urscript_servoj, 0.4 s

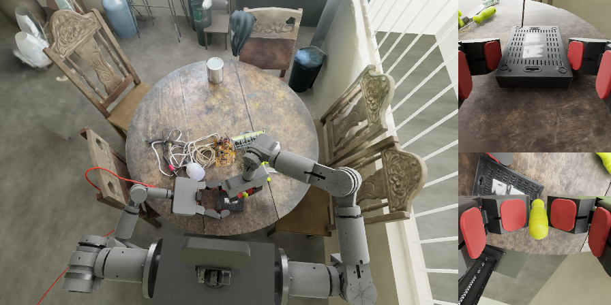R joints 18 100 144 64 -53 66 33, 339 -84 107, 0 0 -100, 44 -90 0, 2. L joints -82 -91 107 -116 -56 81 66, 322 -8 25, 6 -91 -42, -100 -4 -6, 74. Camera 28 -24 1317, 40 2 -91, 8 -100 1
servoj([0.3154, 1.7484, 2.5051, 1.1098, -0.9254, 1.1493, 0.5690]) # right
rq_move(250) # right
servoj([-1.4334, -1.5941, 1.8687, -2.0160, -0.9817, 1.4093, 1.1466]) # left
rq_move(76) # left

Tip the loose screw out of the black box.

servoj([0.2830, 1.7238, 2.5593, 1.1278, -1.0017, 1.1707, 0.2850]) # right
rq_move(255) # right
servoj([-1.4286, -1.5915, 1.8678, -2.0155, -0.9803, 1.4057, 1.1563]) # left
rq_move(105) # left
